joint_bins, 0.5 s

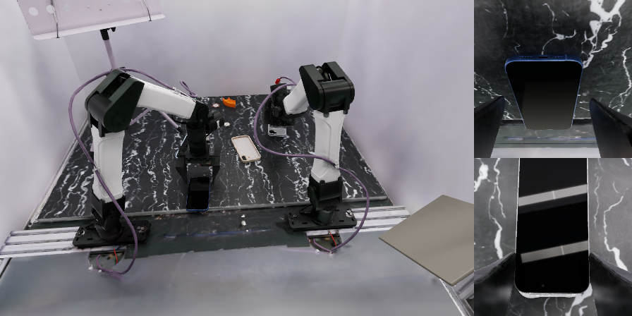R joints 11 106 53 19 19 12, 466 -265 53, 82 -17 -54, -20 -98 1, 71. L joints -49 107 71 -55 1 -45, 177 57 34, -3 1 -100, -8 -100 -1, 85. Camera -503 -10 719, 75 -6 -66, -9 -100 0

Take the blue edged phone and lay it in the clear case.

128 130 127 132 129 129 164 128 128 128 128 128 128 255
